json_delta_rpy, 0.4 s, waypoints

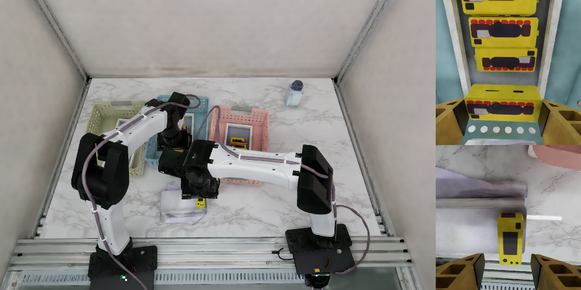R 149 58 109, 2 5 -100, -6 -100 -5, 45. L 345 127 63, 9 -3 -100, -10 -99 2, 60. Camera -118 41 856, 50 -7 -86, -11 -99 1

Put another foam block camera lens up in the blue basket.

{"right": {"position": {"x": 0.9, "y": -1.0, "z": -23.4}, "rotation": {"roll": -2.9, "pitch": 1.1, "yaw": 0.5}, "grip": 0.47}, "left": {"position": {"x": -3.1, "y": -1.1, "z": -23.7}, "rotation": {"roll": 2.2, "pitch": 4.4, "yaw": 0.8}, "grip": 0.53}}
